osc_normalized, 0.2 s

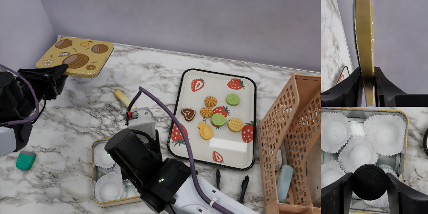R 279 96 123, 63 36 -69, 43 -90 -7, 45. L 471 358 190, 98 1 -20, 20 1 98, 12. Camera 49 -7 752, 53 10 -84, 19 -98 0

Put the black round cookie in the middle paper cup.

[-0.027, 0.028, -0.001, -0.002, -0.002, 0.018, 0.20, 0.000, 0.000, 0.000, 0.000, 0.000, 0.000, 1.00]
